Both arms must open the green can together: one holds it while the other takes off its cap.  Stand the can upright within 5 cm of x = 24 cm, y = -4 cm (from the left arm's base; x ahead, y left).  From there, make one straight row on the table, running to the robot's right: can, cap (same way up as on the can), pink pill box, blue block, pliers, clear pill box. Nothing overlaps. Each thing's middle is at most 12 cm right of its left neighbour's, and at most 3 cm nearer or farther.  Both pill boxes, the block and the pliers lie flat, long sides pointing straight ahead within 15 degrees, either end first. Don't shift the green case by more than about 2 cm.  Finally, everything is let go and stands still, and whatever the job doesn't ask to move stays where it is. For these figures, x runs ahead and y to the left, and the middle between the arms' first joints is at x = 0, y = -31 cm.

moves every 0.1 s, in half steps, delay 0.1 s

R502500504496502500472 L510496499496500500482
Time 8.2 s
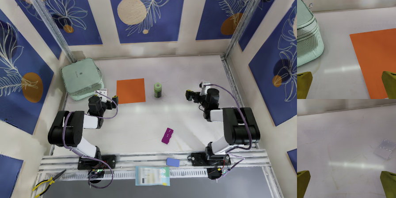C560 R565713390478541588597518516093 L429716386511541591599501488093

R504502506492504501472 L520492500494502500482
R511502517480510502485 L544480501484502503490
R518494529472514502500 L567460507480502506500
R523488538468518502500 L577440512480500506500
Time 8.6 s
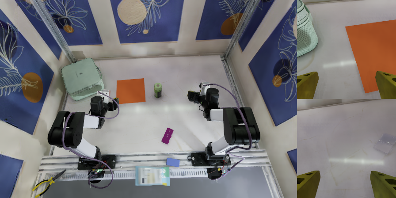C560 R566714391480549585597519512066 L436717385514549586599500484076

R527496532462520503500 L573444508475498508500
R528512522456522503500 L566464497467494509500
R527526516450522504500 L564472491463494511500
R527530514448524502500 L563472487463494511500
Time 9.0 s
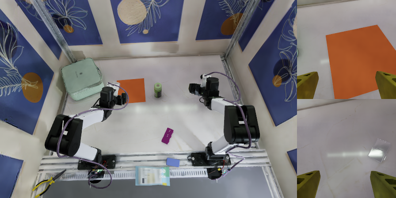C560 R569711398485561578598521502066 L451709387516559579598500480076

R527528512448524502500 L563472487463494511500
R529522512450524502500 L563480487461494513500
R529520510450524502500 L563488485457496513500
R529520506450524502500 L561490481457496515500
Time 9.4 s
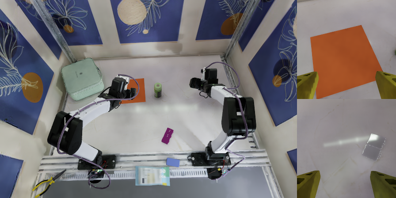C560 R571712403491574566597521490066 L463703388516568571598500479076

R530520504448524502500 L561486481459496515500
R532522502448524502500 L563484479459496515500
R534522499448524502500 L564486477459498515500
R536522495446524502500 L564492475459498517500
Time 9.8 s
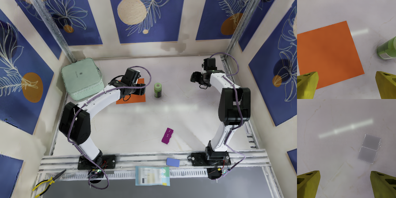C560 R575713410495587549595519475066 L479698389514581556597499477076

R533520491446524502500 L564498473457500517500
R533518489444524502500 L566504469455500517500
R529518484446524500500 L560506467455500515500
R524518474454520500500 L537510463463500513500
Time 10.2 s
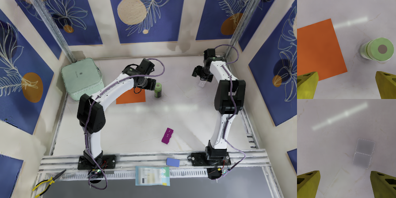C560 R578714416498595532592515463066 L493695390511589543597499476076

R521520466460518499500 L527510460469502510500
R521518466464516501500 L519508460473502508500
R522514476468516500500 L528504472478502506500
R523512480472514500500 L528504474482502503500
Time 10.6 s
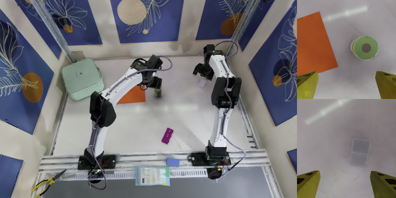C560 R580715417498598521589511456066 L499695388511593535597498476076

R520512476474512498500 L522508472484502505500
R516512473476512498500 L516508475484502505500
R516512475478510498500 L514506479486502503500
R516512477478510498500 L513506481488502503500
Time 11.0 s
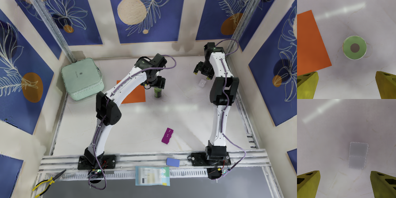C560 R581715418499599516588509452066 L503694388512594531597496475076

R516512479480510498500 L512508479486504505500
R516512477480510498500 L514508479488504505500
R516512473480508500500 L510508479488504505500
R514510473482506499500 L500512476488502505500
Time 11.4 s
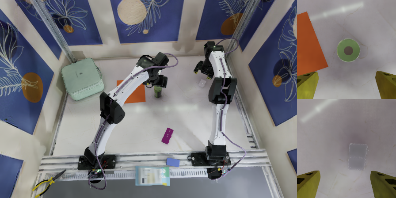C560 R582715419499599513586508450066 L506694388513595530597495475076

R512512471484506499500 L496510478490502505500
R510512471486506499500 L497510482492502505500
R508512473486504499500 L497510482492502505500
R508512473486504499500 L497510482492502505500
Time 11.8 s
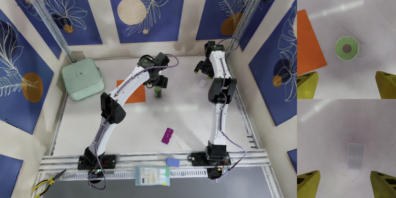C560 R582715419499599512586507449066 L506694387512595529597495474076

R508512477488504499500 L497508484492502505500
R507510483492502499500 L497508488494500504500
R505506492 L500506494
R502504496
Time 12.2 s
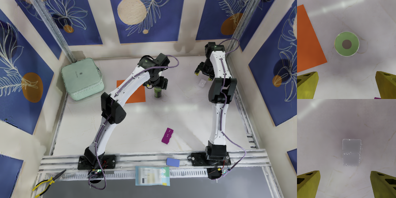C560 R583716416499600508585505448066 L505695385510596525597496474076

R500504496 L502498502
L502494504
L500494504
L500496504
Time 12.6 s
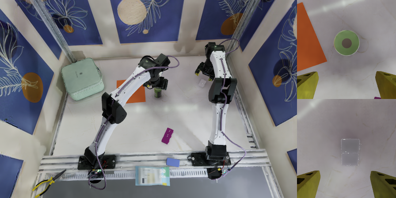C560 R584716416500600507585504448066 L506695385511596526597496474076

hold
hold
R500498504
R500496504
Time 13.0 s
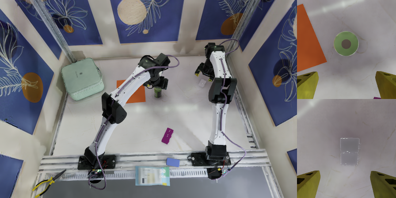C560 R584717415499600506585504448066 L506695385511596526597496474076

R500496504
R500496504
R500496504
R500498504
R498498504
R500498504
R500498504
R500510500498502500500 L503508516504500500500
R500524496494502500500 L508514529510500499500
R501546490490504501500 L512526549514500499500
R501560486486504501500 L517530563520500498500
R501564486486504501500 L519530565520500498500
R501558492490504501500 L514532553516502501500
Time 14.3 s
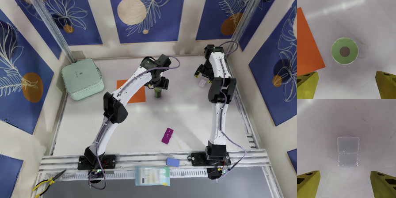C560 R583722413499600501585501448066 L508700389510595529597497474076

R502546496496504500500 L509528541512502501500
R502536498 L505520534510502501500
R502530502 L502518528508502501500
R502518506 L500520526506500502500
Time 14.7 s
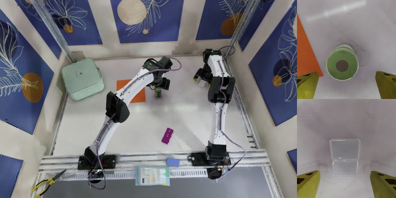C560 R583729412499600497585499447066 L509704392510595530596498474076

R502512506 L498522522
R502514504 L498522522
R502514500 L498520520506500502500
R502512502 L500508524508500499500
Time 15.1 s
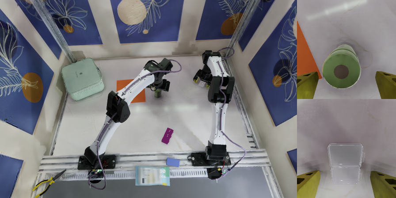C560 R583731412499600498585500447066 L509709392508596528597500474076

R502510502 L500500524508500499500
R502510500 L498500522508500499500
R502510500 L498500522508500499500
R502510500 L498496522508500497500
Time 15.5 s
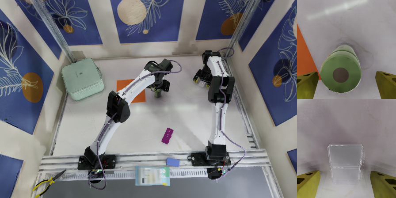C560 R583731412499600498585500447066 L509709392508596528597500474076

R502510500 L498496520508500499500
R502510500 L498496520508500499500
R502510500 L495496518506500500500
R502510500 L495496514
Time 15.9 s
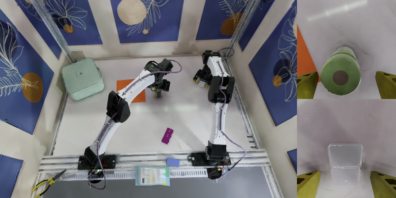C560 R583731412499600498585500447066 L509709393508595530596500474076

R502510500 L497498508
R502510500
R502510500
R502510500
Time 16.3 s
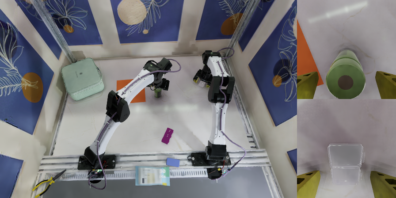C560 R583731412499600498585500447066 L509709395508595532597500474076

R502510500
R502510500
R502510500
R502510500
R502506500
R502504500
R502504500500504500460 L502500498500502500460
R502504500500504500460 L502500498500502500460
R502504498498502500460 L502500500500500500460
R500504496498502500462 L502500500500500500460
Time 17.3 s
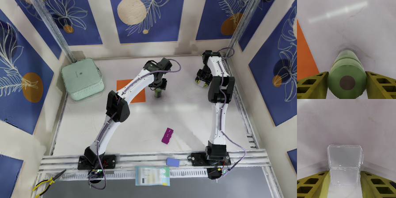C560 R584731413499600500585500447038 L508709395508595532596501474046

R500504496498502500462 L502500500500500500460
R500504496498502500462 L500500500500500500460
R497484492 L494480496500496498490
R495464490498498500490 L485460491500492498490
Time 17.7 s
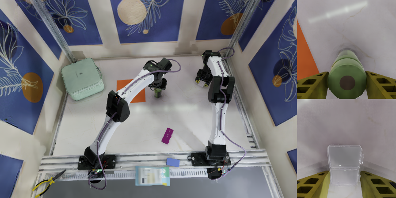C560 R584731413499600499584500446038 L508709395508595532596501474046

R486450471498494500490 L462454477500478498490
R472436452498488500490 L439450461500464500490
R461430437500482500490 L416450448500452500490
R455424435506480500490 L408444447504446498490
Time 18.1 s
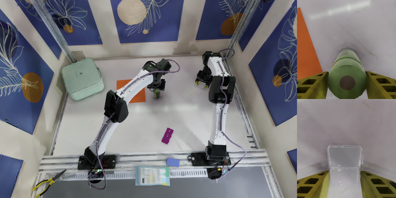C560 R583730406499600493584497447038 L503709390502596529599503484046

R448426446512474499490 L408444453508444495490
R444434452516472499490 L411444461514442493490
R448448454516472501490 L409444469515440491490
R450458452516474501490 L409446469517440491490
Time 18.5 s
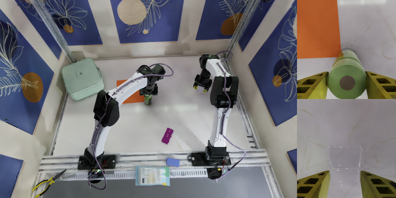C560 R575724394499600492589497455038 L490708380492596526600506508046

R452464451514474501490 L409446469517440491490
R450464454516472501490 L409450465517440493490
R448464454516472501490 L409454461516440495490
R448466452516472501490 L407458459514440495490
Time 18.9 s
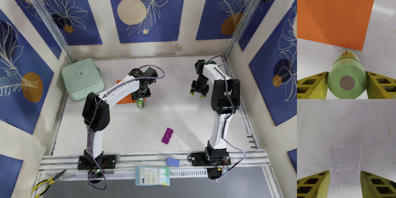C560 R568724382500600492593497464038 L477706374486596526594505533046

R448466450516472501490 L402460457514440495490
R450468450514474501490 L400462453512440497490
R450470448514474501490 L400462451512440497490
R452472448514474503490 L402466447512440499490
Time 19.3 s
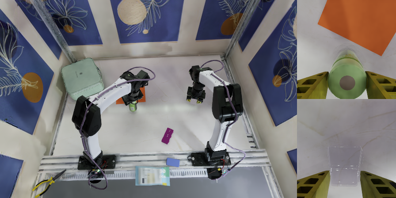C560 R561723372500600493597498475038 L465705369480595524582503557046

R452474446512474503490 L397470442508440501490
R452474446512474503490 L395472438506440502490
R450476446512476503490 L393472434504442504490
R449478442510476503490 L390474430502442504490
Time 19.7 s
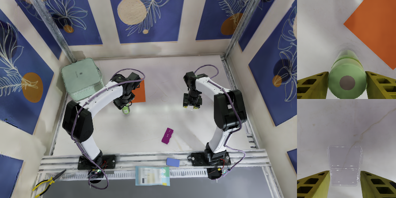C560 R554722361501600494599498486038 L453704363476595520564500577046

R451480442510478503490 L392476426500442506490
R454482443510480503490 L394478426500444506490
R465482463510486503490 L419480436500458506490
R472492472510490503490 L427482439498464506490
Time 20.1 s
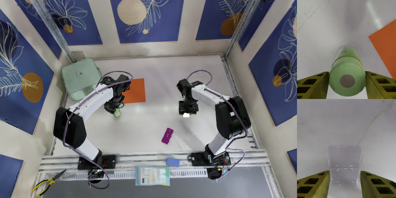C560 R547722350502600494600498498038 L441703357472595514543499590045

R476500480510492503490 L433484443498466506490
R481502481508494503490 L436486445496470506490
R483504493510494505490 L446496448496476506490
R486502505510498505490 L458502453498482506490
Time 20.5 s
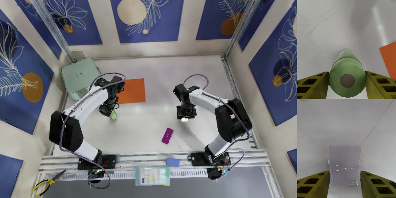C560 R545725347502600494600498501038 L435704354470595511531499595045

R488504507510498505490 L463508457498486506490
R488502507510498505490 L467504466500488504490
R488502507508498505490 L472498476504488504490
R490502505508496503490 L479498482506492504490
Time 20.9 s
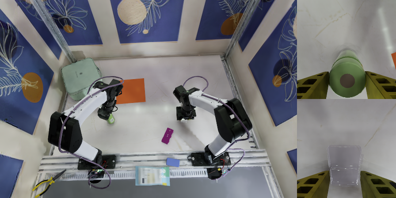C560 R545727347502600496600498500038 L432707350468595506528503596045

R490504505506496504490 L481500481506492502490
R490506503506496504490 L481502483506494504490
R490506503504496502490 L481504483504494504490
R490502503 L483504485502494504490
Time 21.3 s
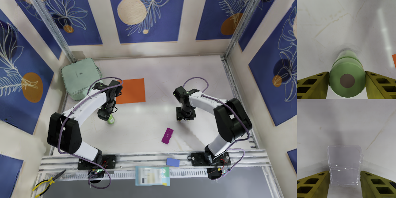C560 R545729347501600497600499500038 L432708350469595508527501596045

R492500503 L483504485502494504490
R492498501 L483504485502494504490
R492498501 L483504485502494504490
R494498498 L483504485502494504490
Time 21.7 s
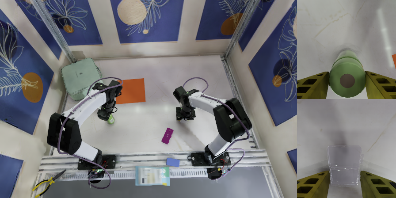C560 R545729347500600498600500501038 L432708350469595508527501596045

R494498498 L483504485502494504490
R496498498 L483504485502494504490
L483504485502494504490
L483504485502494504490
L483504485502494504490
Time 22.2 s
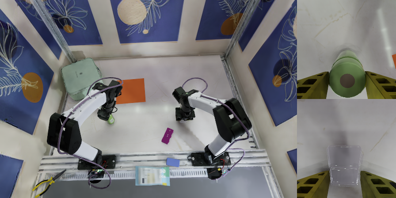C560 R544729347500600498600500502038 L432708350469595508527501596045

L483504485502494504490
L483504485502494504490
R498496502 L483504485502494504490
R498496502 L483504485502494504490
L483504485502494504490
R498496502 L483504485502494504490
L483504485502494504490
L483504485502494504490
L483504485502494504490
L483504485502494504490
L483504485502494504490
L483504485502494504490
L483504485502494504490
L483504485502494504490
L483504485502494504490
L483504485502494504490
R500500502500500500520 L483504485502494504490
R500500502500500500520 L483504485502494504490
R500500502500500500518 L483504485502494504490
L483504485502494504490
L483504485502494504490
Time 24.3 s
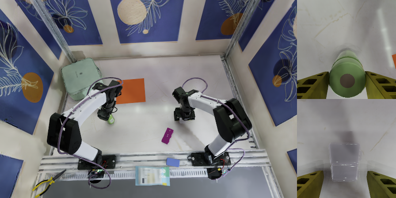C560 R544729347500600498600500502056 L432708350469595508527501596045

L483504485502494504490
R500474502 L483496485502494504520
R500450502 L483490485502494504520
R500420500 L483456485502486498518
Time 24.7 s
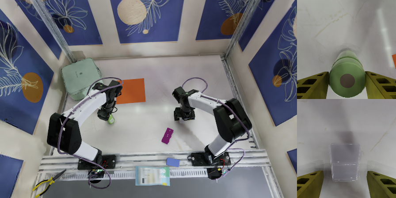C560 R544728348500600499600500502056 L432708350469595508527501596054

R504406494 L485424485502478494500
R511414483494500496500 L489420485501464486511
R514428475490500495500 L492438475496456478511
R516438471487500493500 L493470458490450473507
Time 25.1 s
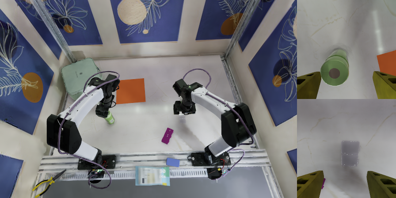C560 R542714351497600504600503502056 L432700354472595511518494598071

R514442473490500495500 L497482454488450471500
R512456477490500495500 L501486460488462477500
R512462479492500495500 L505486465490466479500
R510466479492500495500 L506486467491468481500
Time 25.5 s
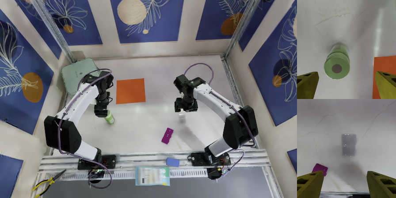C560 R543705350498600502600502502056 L432698353483598505496494600075

R509466483492500497500 L504488468491468481500
R507468485494500496500 L504488468491472483500
R507478485494500496500 L502490468491480487500
R507484483494500496500 L502488470491480487500
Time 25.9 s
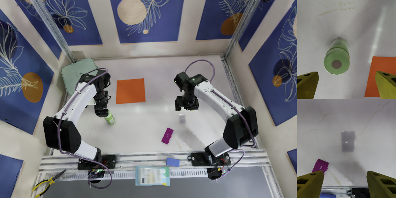C560 R543701350499600502600501502056 L432698353489599504485494599075

R507484485494500496500 L502488470491478487500
R505480488 L502486472493474485500
R505476490 L504488472493474485500
R505478490 L504486472493476485500
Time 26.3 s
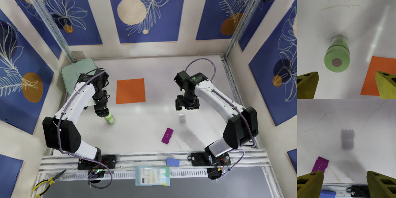C560 R543698349499600501600501502056 L432698353494600503475496597075

R505486488 L504486472493482486500
R505492488 L504486474493486490500
R505496488494500498500 L504486474493490492500
R505496490 L502486474494492494500
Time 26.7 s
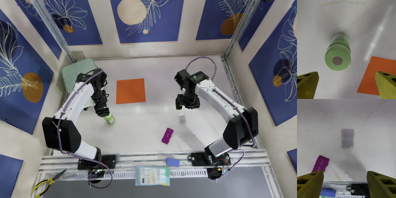C560 R543697349499600501600501502056 L433698353498600502470497595075

R503496492 L500486472494494494500
R503496492 L500486472494494494500
R504498494 L500488474494494496500
R502500494 L500488480
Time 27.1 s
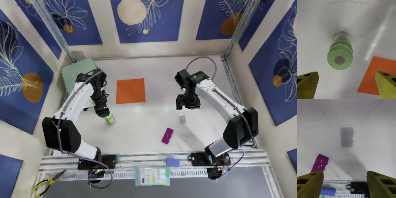C560 R544696348500600500600500502056 L433697352499600499468500595075

L499488486
L499490492
L500494496
hold
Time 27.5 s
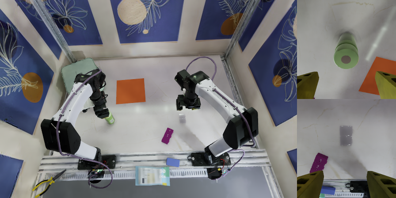C560 R544696348500600499600500502056 L433696350500600499467501594075

hold
hold
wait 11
R498500502500500500531
R498500502502500500531 L500502502
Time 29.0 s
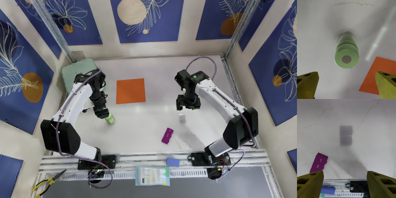C560 R544696348500600499600500502070 L433696350500600499467501594075

R474506506509488509517 L500524502
R449512510515476519500 L502544500
R427516514522464526500 L502562498
R417520512525458532500 L502568498
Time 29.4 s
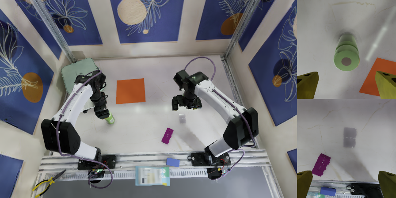C560 R539697348495600503599505509087 L433700349500600497467502594075

R413520519527456534500 L502552506
R409520523529456536500 L503536510506500500500
R406518525531456538500 L503526510
R402516526533456540500 L502526504
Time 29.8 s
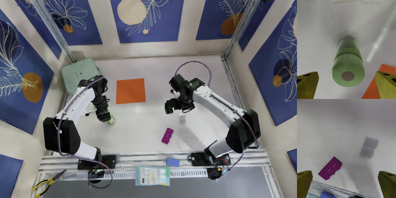C560 R529701349480598509594516530087 L433706350500600499467501594075

R402512526533454540500 L502522500
R398508528535454541500 L502516498
R398504528535454541500 L502512498
R396504526535454543500 L500512496
